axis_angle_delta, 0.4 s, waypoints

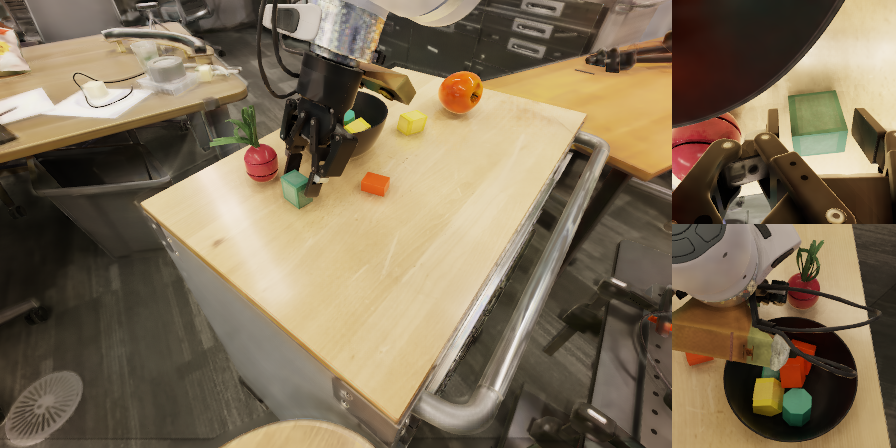R 640 134 30, 10 38 -92, -96 27 1, 57. Camera 359 392 313, 46 -54 -70, -78 -63 -2

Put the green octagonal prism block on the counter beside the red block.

position: 0.3 -1.0 4.3; rotation: 0.08 0.18 -0.98 18.2; gripper: 5.7
